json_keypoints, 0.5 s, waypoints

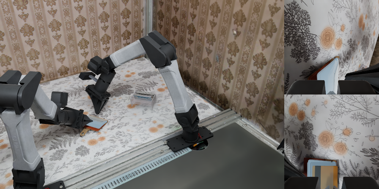R 311 -26 37, 3 54 -84, 56 -71 -43, 7. L 271 24 32, 49 -62 -61, 38 -48 79, 0. Camera -630 252 762, 74 -39 -55, -47 -88 0
{"right": {"points": [307.3, -90.8, 138.4, 303.9, -16.9, 42.9, 319.0, -35.9, 31.5]}, "left": {"points": [212.1, 98.3, 106.1, 274.4, 19.0, 40.2, 266.7, 28.7, 24.5]}}

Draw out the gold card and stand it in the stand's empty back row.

{"right": {"points": [305.4, -91.1, 136.7, 301.1, -17.4, 41.1, 316.5, -37.0, 29.3]}, "left": {"points": [210.4, 97.5, 101.1, 272.7, 17.0, 36.7, 265.3, 26.5, 20.8]}}
